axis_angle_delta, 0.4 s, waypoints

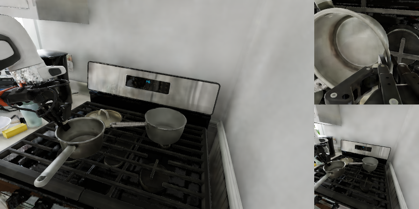R 407 -146 146, 14 -30 -94, -22 92 -33, 9. Camera 123 -601 486, 83 34 -43, 42 -90 11

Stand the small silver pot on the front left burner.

position: 2.7 9.5 -1.0; rotation: -0.89 0.34 -0.30 1.0; gripper: 0.0
